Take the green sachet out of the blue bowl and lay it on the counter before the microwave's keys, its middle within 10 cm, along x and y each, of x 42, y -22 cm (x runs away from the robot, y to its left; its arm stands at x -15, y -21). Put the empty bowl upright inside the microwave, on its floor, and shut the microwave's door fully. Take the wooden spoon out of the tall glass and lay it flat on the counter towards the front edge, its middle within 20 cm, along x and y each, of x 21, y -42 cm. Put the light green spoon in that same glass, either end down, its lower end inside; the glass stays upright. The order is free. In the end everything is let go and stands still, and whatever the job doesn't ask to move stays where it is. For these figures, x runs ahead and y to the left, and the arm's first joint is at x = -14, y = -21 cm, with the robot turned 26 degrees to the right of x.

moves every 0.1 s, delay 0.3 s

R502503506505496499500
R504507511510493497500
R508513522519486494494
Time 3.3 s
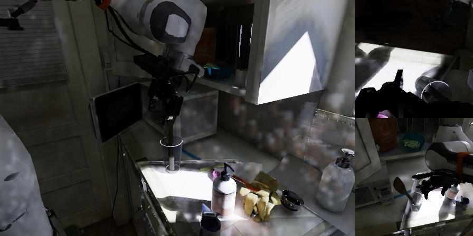C523 R483563395466594499444480580089e427460314

R510518530526480491494
R511520535530475488490
R511521536531473486495
R511520537530472483491
R511520537529472480495
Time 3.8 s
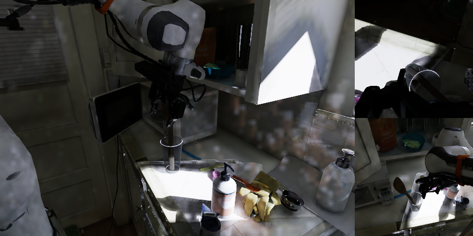C523 R486567402471595512431471567082e428460314

R511519537526472477491
R511519535523473475495
R510517532519476474492
R510515529516479474500
R509512521512484479495
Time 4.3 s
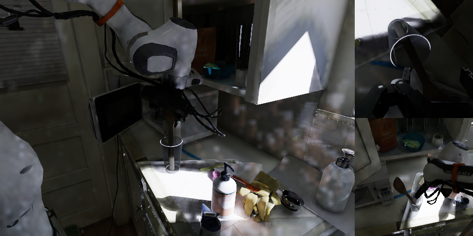C523 R490574417484591539408472526069e429460315

R508509515508488483500
R508505508504493489500
R507502504502496493500
R506499502502498496500
R506498501502499497500
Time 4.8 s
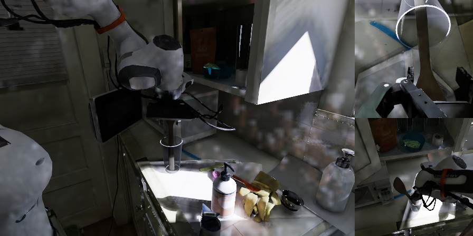C523 R491579426496585552400495501062e432460320

R505499501
R505499501
R503499501
R502500501
hold
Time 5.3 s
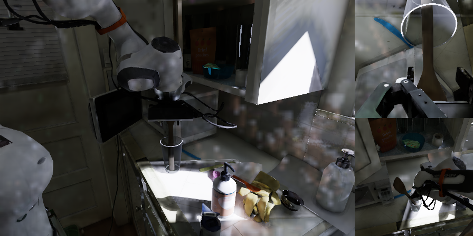C523 R492580427498585553400499499062e432460321

hold
hold
R500508505
R500514510
R500522515500500500495
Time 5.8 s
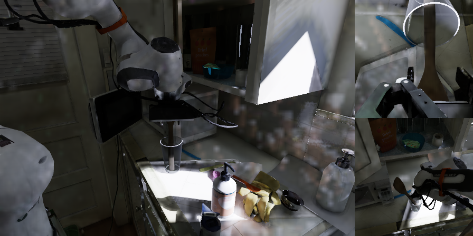C523 R493579427499584554400500498062e433460321

R502528519499500500495
R503527519499500500494
R504524518
R504515514
R504507511
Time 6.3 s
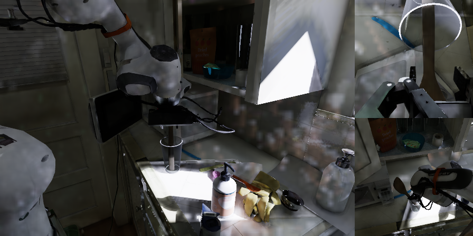C523 R491585430499584554400500499056e434461326

R503500508501500500460
R502497506501500500460
R501496505501500500460
R500497504501500500460
R500498503501500500466
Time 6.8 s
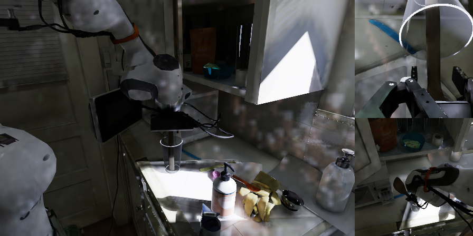C523 R492591433499585553400500499048e437463333

R499499502500500500473
R499485502500500500474
R500471501500500500474
R500447500
R498426498
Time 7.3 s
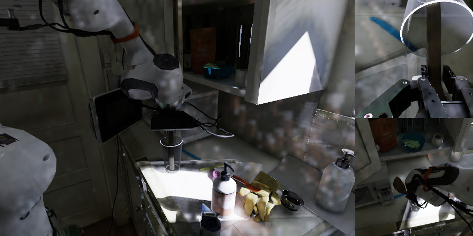C523 R493590434499584554400500498027e437463332

R495416495
R492414491501500503490
R491432487500501503490
R492451486499501503490
R493475487498501503490
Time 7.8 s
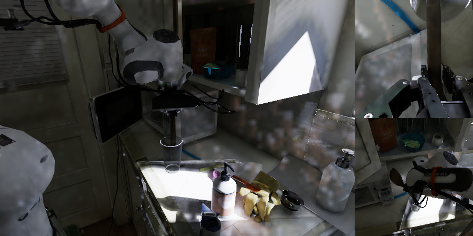C523 R494571437501584554400502498027e433461324

R494491489497501502490
R495500491496501502490
R496503491496501502490
R496503491496501502490
R497503491497500502490
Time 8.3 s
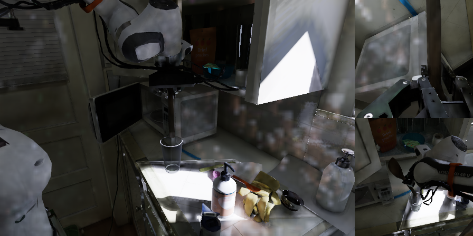C523 R494554436500582557400502498027e428460312

R497502492498500502490
R497500494
R498499496
R498498497
R498499498
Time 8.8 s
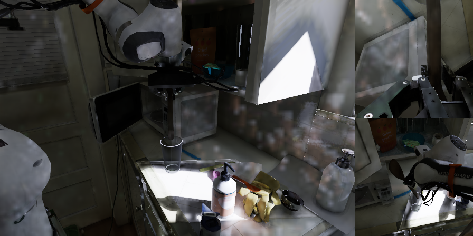C523 R493556435499584554400500498027e428460312

hold
hold
hold
hold
hold
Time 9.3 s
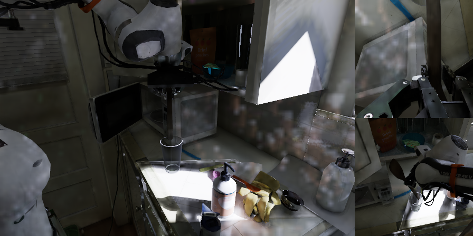C523 R492555434498584554400499498027e427460311

hold
R503499491496499499490
R505499480492498499490
R509503457483497498490
R512505439477497498490
R514513427473497497490
R513521423472498497490
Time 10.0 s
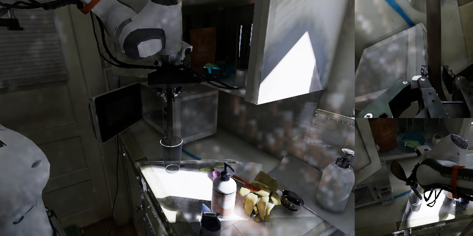C523 R493556430498587549400500496027e426460311

R511534426473499498490
R508546430474501499490
R505557437475502499490
R504564442477502499490
R504570447477501499490
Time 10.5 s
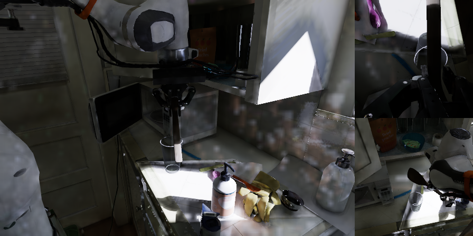C523 R499564402500599517400502492027e423460308

R505572450477499499490
R507574454476495498490
R508576458476491497490
R507574464476487497490
R506571470477483497490
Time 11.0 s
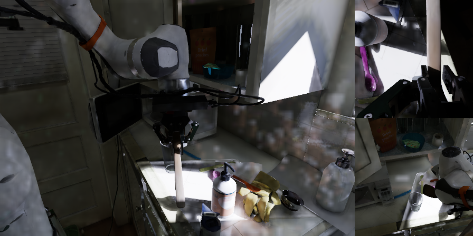C523 R500586377503599485400501493027e427460314

R505563481482484498490
R504556490486487499490
R504550499492491500490
R505546505496495500490
R505541509
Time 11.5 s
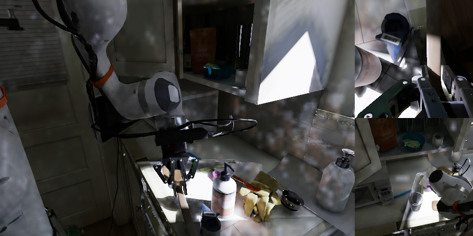C523 R501609360513589456403502475027e441463328

R504537510
R504527510
R504519509
R505512508
R505509508
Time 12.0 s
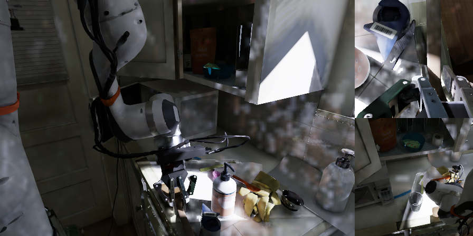C523 R501622359516586451405501469027e450467337

R504508507502500501519
R503508506502500501519
R502507505501500501519
R501506503501500501513
R501504502
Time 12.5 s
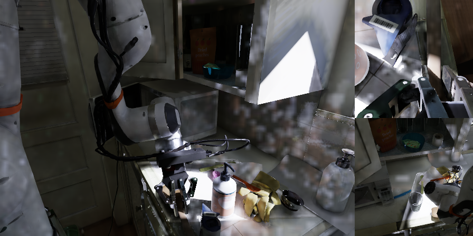C523 R502625360516586452405500469030e453469339

R500502501
hold
hold
hold
hold
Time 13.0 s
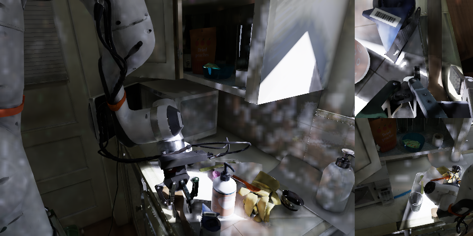C523 R502627361515587452405500469046e455470341

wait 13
R498500499
R498500499
hold
hold
hold
hold
hold
R499486504
R498472508500499500500
R504463517502491502500
R510459523504482504500
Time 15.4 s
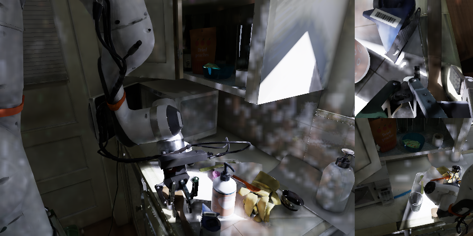C523 R502626361515587453405500469046e454470340

R518464532506471506500
R523471537507464508500
R527480544508459509494
R529487549508457509494
R531493553507455508493
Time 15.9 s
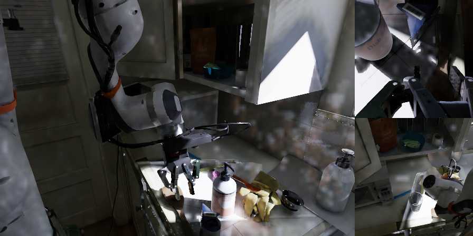C523 R505616368519589459411499455046e448466335

R532497557505454507500
R531502562504453505500
R531508566503453503500
R530515569502454501495
R529520571500454499495
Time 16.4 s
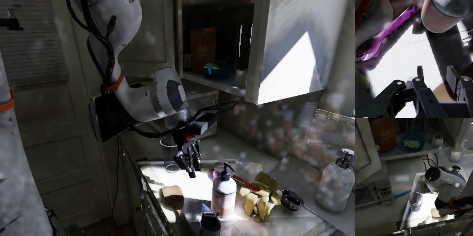C523 R515608388528595484454499411038e446465333

R529531563500460498495
R529539555499467498500
R526544539500479499500
R523545526500487500500
R518535516500493500500
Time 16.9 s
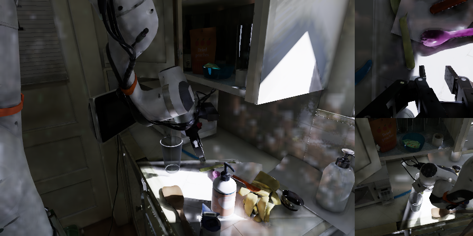C523 R523609410532595503509500400033e454470339

R514525510500496500500
R511515508
R508510507
R507508506
R506509505
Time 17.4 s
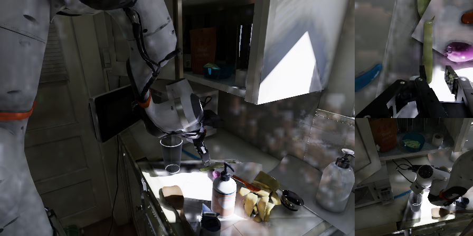C523 R527619417531595507522500403032e463477346

R505509504
R504508502
R503505501
R502502500
hold
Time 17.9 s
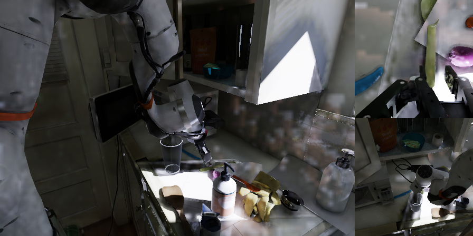C523 R529620418532595508524500403032e464478347

R499498500
R498498500
R498498500
R498498499
R498498499
R498498499
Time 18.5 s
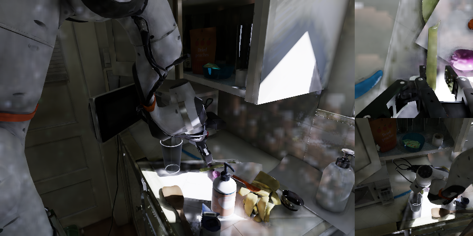C523 R530622419531595508524500403032e466480348

R498498499
R498498499
R498498499
R498498499
R498498499
R498498499
R498499499
R498500499
hold
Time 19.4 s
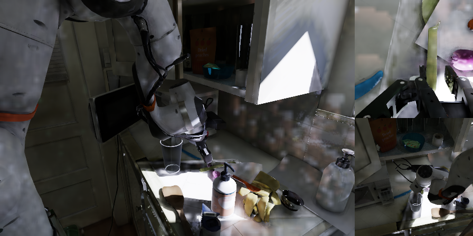C523 R530621419532595508524500403032e466479348

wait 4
R502504500
R504509500
R505514500
R507519501
R509522501
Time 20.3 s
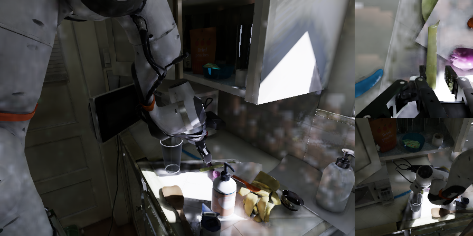C523 R529621419532595508524500403032e466479348

R511522503
R511518506
R510514507
R509510507
R508508507
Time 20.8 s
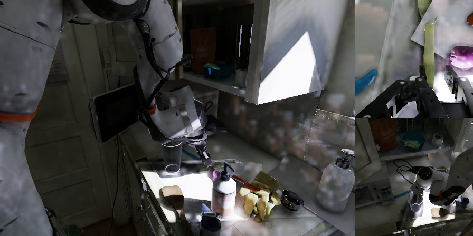C523 R529625417531595507523499403032e467481349

R508507507
R508507506
R507507505
R504506503
R502504502
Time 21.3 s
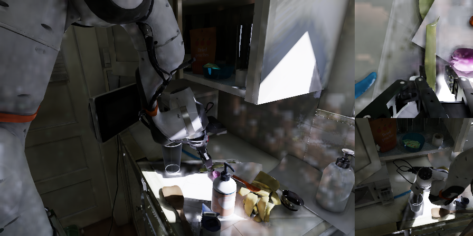C523 R530626418531595507523500403032e468482350

hold
hold
R500498500
R499498499
R499498499
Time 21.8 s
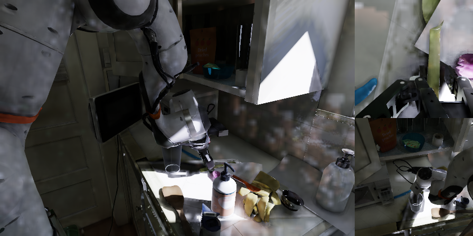C523 R532628419531595508524500403032e469484351

R499498499
R499498499
R499498499
R499498499
R499498498
R499498498
R499498498
R499498498
R499499498
R499499498
R498500498
R499500498
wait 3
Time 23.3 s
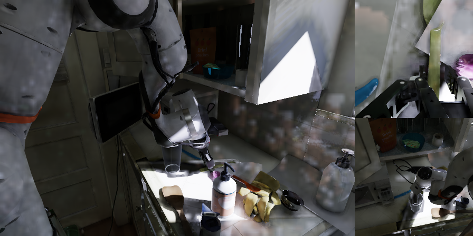C523 R532628419532595508524500403032e469484351

hold
R500500500500499500468
R500500500500499500468
R500500500500499500470
R501500500500499500480
R501500500500499500484
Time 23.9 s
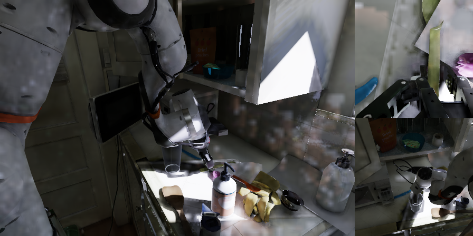C523 R532628419532595508524500403025e469484351

R501500500500499500484
R500487500500499500484
R500474500
R498457499500500501490
R496445497
R486451485498508505490
